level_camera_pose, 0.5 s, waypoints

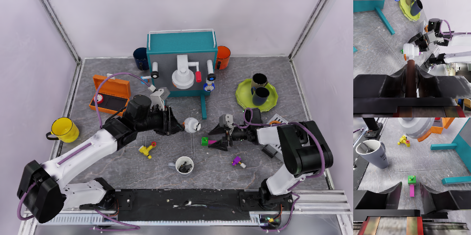R 121 903 401, -96 26 4, 4 0 100, 53. L -11 756 387, 78 48 40, 62 -61 -48, 22. Camera 952, -2 87 49, 100 2 0
R530726350404526504504500600053 L497689347578548540562439452022

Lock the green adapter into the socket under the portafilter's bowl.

R530729352404526505504497600040 L497689347578548540562439452000
